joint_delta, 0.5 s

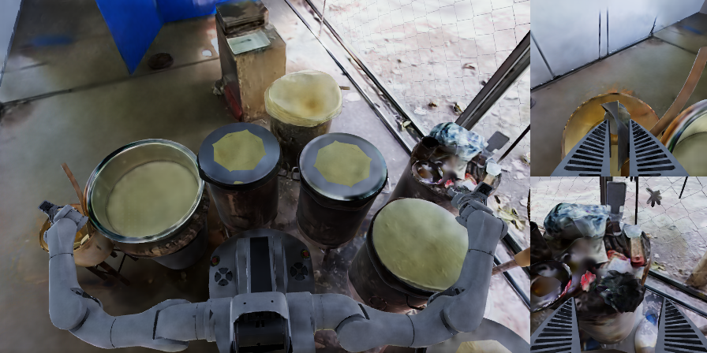R joints -132 -78 67 -73 95 -55 -28, 424 -857 436, 52 -52 -67, -71 -71 0, 119. L joints 89 83 -12 -73 -116 33 53, 488 835 378, 38 62 -68, 87 -49 4, 26. Camera -132 -21 1504, 56 -2 -83, -6 -100 -2

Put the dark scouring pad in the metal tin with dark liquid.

R716398128678495615647501 L170384763750745584288479
